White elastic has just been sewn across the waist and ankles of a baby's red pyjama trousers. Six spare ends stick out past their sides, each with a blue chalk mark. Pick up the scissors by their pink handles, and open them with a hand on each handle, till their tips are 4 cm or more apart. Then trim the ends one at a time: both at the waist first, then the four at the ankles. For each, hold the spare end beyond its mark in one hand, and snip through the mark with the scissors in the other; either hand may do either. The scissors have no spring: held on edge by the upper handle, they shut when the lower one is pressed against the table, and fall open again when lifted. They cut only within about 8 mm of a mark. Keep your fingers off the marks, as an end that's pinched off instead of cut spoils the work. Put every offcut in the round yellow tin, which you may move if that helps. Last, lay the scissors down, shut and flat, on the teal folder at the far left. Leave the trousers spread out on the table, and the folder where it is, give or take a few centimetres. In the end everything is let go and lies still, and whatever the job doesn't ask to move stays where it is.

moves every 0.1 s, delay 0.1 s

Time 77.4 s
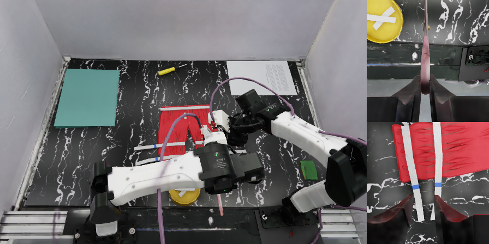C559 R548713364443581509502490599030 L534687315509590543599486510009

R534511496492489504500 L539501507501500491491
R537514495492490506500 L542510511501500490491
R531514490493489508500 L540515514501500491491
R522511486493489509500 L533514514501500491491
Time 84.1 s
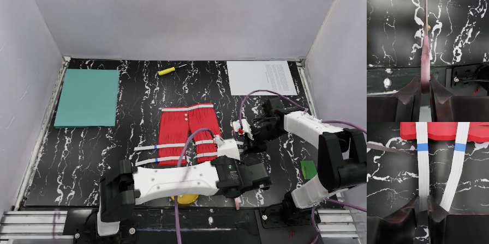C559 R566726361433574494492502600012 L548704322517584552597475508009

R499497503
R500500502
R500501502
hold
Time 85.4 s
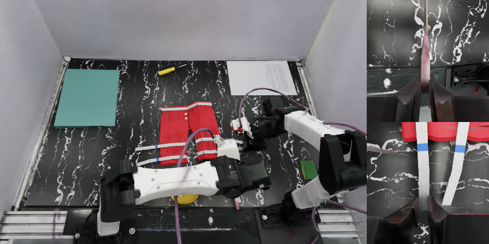C559 R565725362434575496493499600012 L548704322517584552597475508009

hold
hold
hold
hold
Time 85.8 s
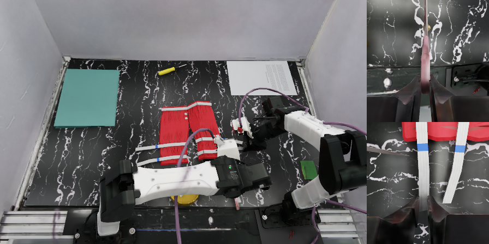C559 R565725362434575496493499600012 L548704322517584552597475508009

hold
L503503507504499499491
L506505514509498498491
L504511519513497499491
L503513523516495499491
L502513521518494500491
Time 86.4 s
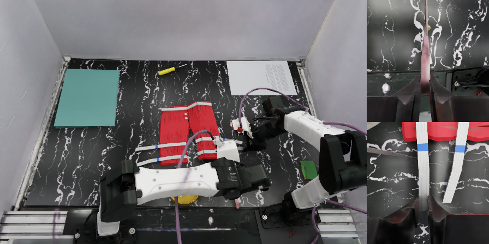C559 R565725362434575496493499600012 L548708324517581557596475508009

L502512517519493501491
L504509509520493500491
L504508504520493500491
L502504504516493499491
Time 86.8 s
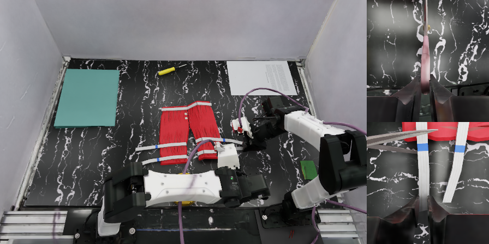C559 R565725362434575496493499600012 L548713325513572568597477506009

L501502505514494499491
L500500506512494498491
L500501505512495499491
L500502505511495500491
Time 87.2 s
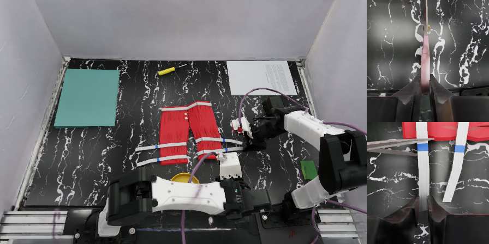C559 R565725362434575496493499600012 L549715324512566574597476506009

L500503503511496500491
L500503501510496500491
L499500503508496500491
L498498505507496500491
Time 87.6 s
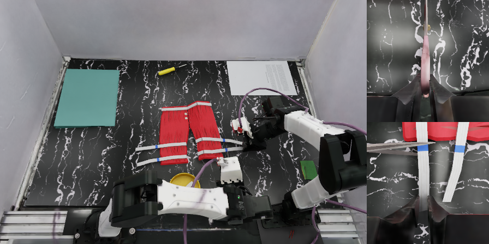C559 R565725362434575496493499600012 L550717322511562577597476505009

L497497507506496500491
L497495507506497500491
L497495507505497500491
L497495507505497500491
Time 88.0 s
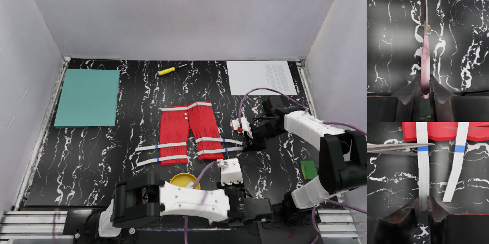C559 R565725362434575496493499600012 L550717323510562578597476506009

L497496506504497500491
L498497504503498500491
L498498503
L499498501
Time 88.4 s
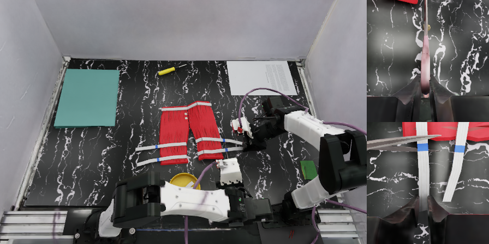C559 R565725362434575496493499600012 L549716324509559580597476507009

hold
hold
hold
hold
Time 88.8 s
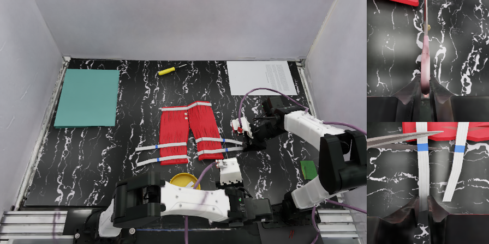C559 R565725362434575496493499600012 L549716324508558581597476507009

hold
L502502501503499499491
L504505502507498498491
L503511502510497498491
L503516501513496499491
L500518499513496499491
L499518498512496499491
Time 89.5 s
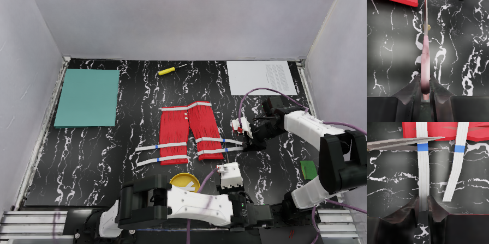C559 R565725362434575496493499600012 L550719324507552585597476507009

L497514498509497499491
L497512498507498499491
L495513498505499501491
L496513497505499501491
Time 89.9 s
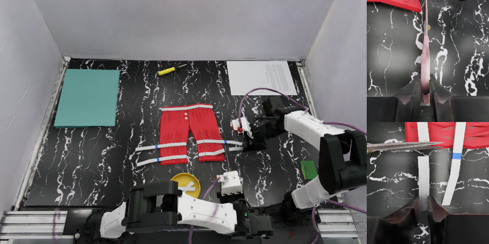C559 R565725362434575496493499600012 L550722323505544589596474507009

L496513497504499501491
L496511498503499501491
L495510498503499502491
L495510499502500502491
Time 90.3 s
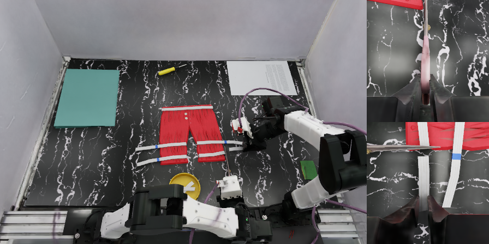C559 R565725362434575496493499600012 L550724322505542591596473507009

L495510499502500503491
L495510499
L494510499500500503491
L494510499500500503491
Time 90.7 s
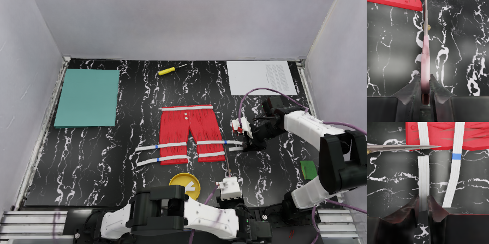C559 R565725362434575496493499600012 L550724322505539592596473507009

L495510499500500503491
L494510499500500503491
L495510499499500503491
L495509498498500503491
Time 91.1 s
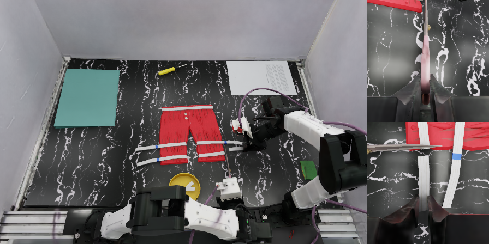C559 R565725362434575496493500600012 L550724322505538592596472506009

L496509498497500503491
L496509498497501503491
L496509498497501503491
L496509498497501503491
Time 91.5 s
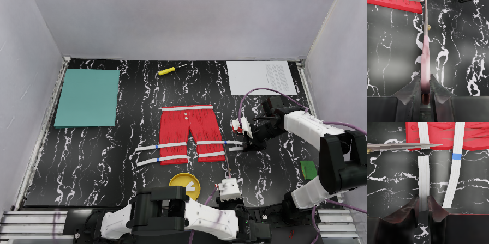C559 R565725362434575496493500600012 L550724322505536593596471506009

L497508496496501504491
L498508496495501504491
L498509495495501504491
R502496500 L501496498497501500491
R505493500 L504484499500500496491
R504493500 L501477494494502499491
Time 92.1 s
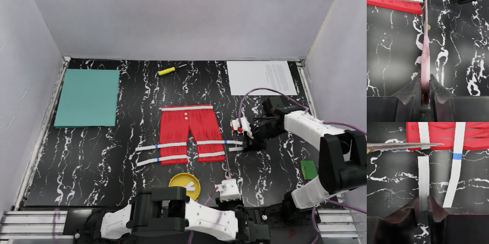C559 R565725362434575495493500600012 L550724322505535593596471505009

R503494502 L499472487487505503491
R501484502 L495459479480508503491
R500474501501499499490 L494445474476509502491
R496472502502500497490 L497431479480508494491
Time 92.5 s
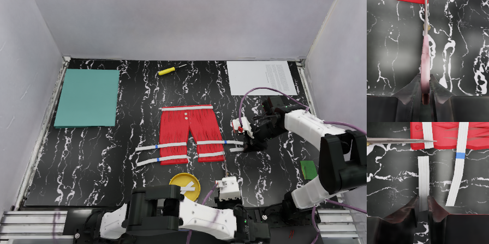C559 R566722361434575493493503600012 L546723317505552585598481506009

R493476500502500495490 L501421485486505487491
R491485496501501493490 L502420491491503483491
R496492496499502493490 L503435497496502485491
R493494499500505492490 L496440498498501487491
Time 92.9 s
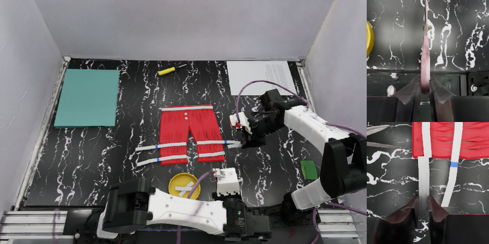C559 R562717361435576493490501600012 L545710312511564576597478505009

R488493500501506492490 L487441498498501489491
R482492500502506492490 L482437497498501488491
R474489500504506494490 L475435495498501488491
R470488503505508496490 L470438494498500488491
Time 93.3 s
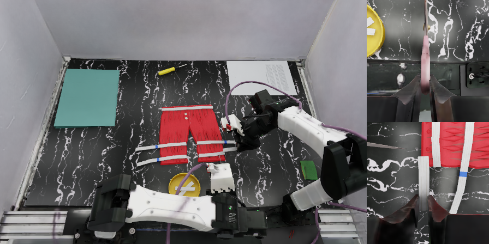C559 R557716357440579490491506599012 L540702310513569571597477505009

R467487503506509497490 L466446494497499489491
R463485501506508499490 L462456494497498490491
R461484499506508501490 L458463495497497491491
R459483498506508503490 L455468495496496491491
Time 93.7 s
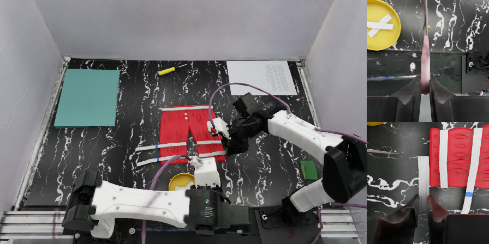C559 R546715353443581489492507599012 L529692306516573566597474505009

R470485503506508503490 L468472498498496491491
R470485501506508504490 L469476499498495490491
R468485498506507504490 L467479500499495490491
R462485492506506505490 L460481500498494490491
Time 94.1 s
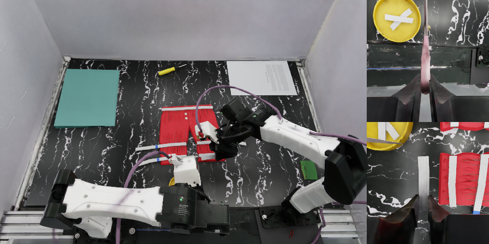C559 R537713348442581489494509599012 L517689304515577562596474508009

R468485496507505505490 L470479502499495490491
R470487495506506505490 L472479504499495489491
R469490493506505505490 L473484504500495489491
R465491486505504505490 L467488504499495489491
